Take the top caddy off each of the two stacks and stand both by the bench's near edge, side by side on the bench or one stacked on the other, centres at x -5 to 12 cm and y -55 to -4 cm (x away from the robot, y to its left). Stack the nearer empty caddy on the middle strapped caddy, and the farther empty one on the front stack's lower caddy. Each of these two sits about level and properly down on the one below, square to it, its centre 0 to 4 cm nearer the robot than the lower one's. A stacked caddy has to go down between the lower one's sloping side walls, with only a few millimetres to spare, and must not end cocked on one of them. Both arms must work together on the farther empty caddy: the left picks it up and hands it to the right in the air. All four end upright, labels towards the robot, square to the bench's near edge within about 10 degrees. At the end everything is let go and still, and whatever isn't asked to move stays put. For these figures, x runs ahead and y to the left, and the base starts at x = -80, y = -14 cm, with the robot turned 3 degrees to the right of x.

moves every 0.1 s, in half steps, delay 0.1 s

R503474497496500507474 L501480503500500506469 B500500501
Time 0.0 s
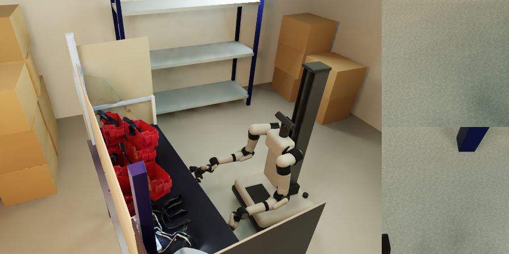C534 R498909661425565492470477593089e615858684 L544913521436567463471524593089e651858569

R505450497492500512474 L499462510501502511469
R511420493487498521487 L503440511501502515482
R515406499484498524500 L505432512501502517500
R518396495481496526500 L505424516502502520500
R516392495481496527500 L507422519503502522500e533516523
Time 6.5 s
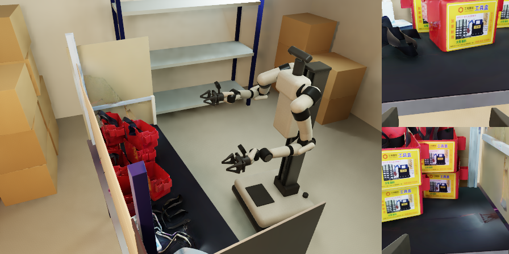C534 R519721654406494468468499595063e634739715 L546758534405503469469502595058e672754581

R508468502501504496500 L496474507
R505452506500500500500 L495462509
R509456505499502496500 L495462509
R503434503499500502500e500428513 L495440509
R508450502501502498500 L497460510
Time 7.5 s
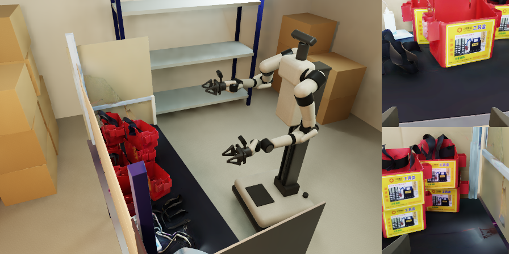C534 R521702654406495467467499594063e635716715 L545745534406507468468501595058e670731583

R487474481507494483500 L494462500507494490500
R466500462515488473500 L495468496512488481500
R451506451517482474500e429492471 L494470494512486481500e472494523
R448512452519482474500e431500459 L491484495514488481500e462498528
R467504471509490484500 L494498498511492487500
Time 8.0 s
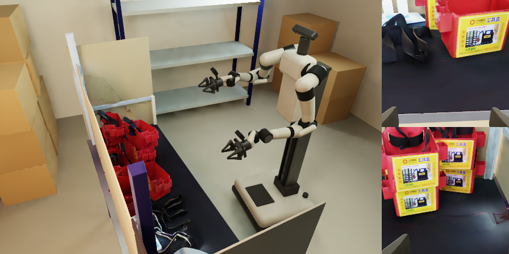C534 R515701646410516459458496591063e626708714 L545739533411523462460499592058e667725585

R465500470509488486500 L494494492508490488500
R456514459513484479500e435486467 L497494489510486480500
R465506470509488484500e455496465 L494488492506490487500e463496524
R466496468506490487500 L492484493507490490500e457494528
R461516458512484476500 L495498494514488481500
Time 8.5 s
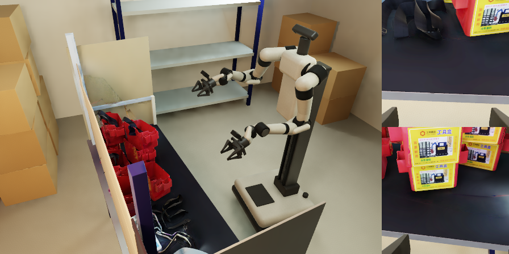C534 R507705638419533451447495585063e612706706 L544740531419538456452499588058e659725588

R467508471509488484500 L495494496508492488500
R464490470508488488500e447472469 L492482491506492489500
R465510459510486480500e441466460 L499496491509488484500e449486528
R468508469510490482500 L494492492508490488500e450484532
R473492473507490490500 L489492503509494492500
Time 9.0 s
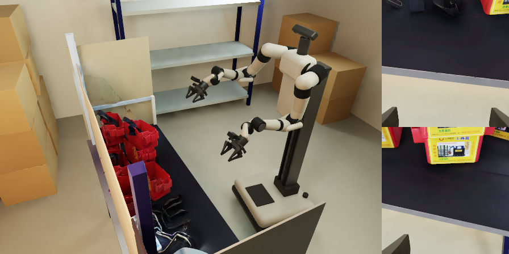C534 R498711629433552447437498578063e599699700 L544739528429552452444500583058e650723592

R474498475507490490500 L495502503507496490500
R478506478508492488500 L499502497505494491500
R483500482505494491500 L497498497504496493500e471486520
R486496485504496493500 L496498499504496493500e472486523
R492498491504498495500 L494498506505498497500
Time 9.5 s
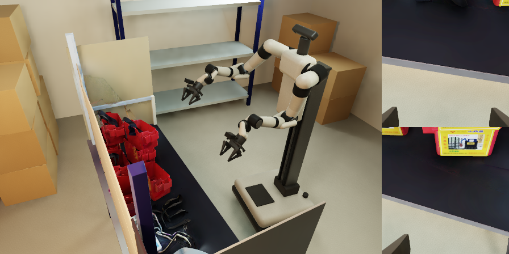C534 R493712624441560446432499573063e590691696 L544740527435559452441501581058e643721595

R494498492501498496500 L494498505504498499500
R493500489502496494500 L499500502504498495500
R491502489504496493500 L500500500504498495500
R489498488504496495500 L498496499502496494500e479486514
R491496489501496496500 L500500500504496495500e477486518
